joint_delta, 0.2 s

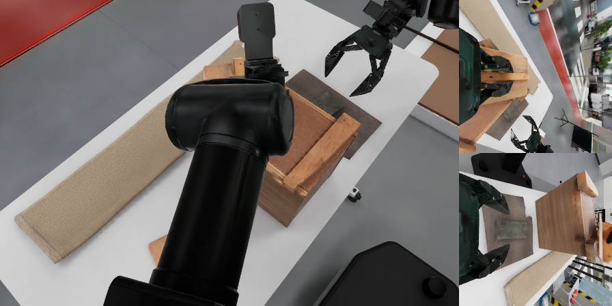R joints -34 -60 46 -83 -24 6 61, 458 -254 75, 11 68 -72, 99 -16 0, 83. L joints -79 46 -75 -110 100 45 32, 542 20 253, 58 -47 -67, -64 -77 -1, 19. Camera 234 389 780, 36 -38 -85, -73 -68 0

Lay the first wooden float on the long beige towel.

R500500500500500500500501 L473508488524415532351481
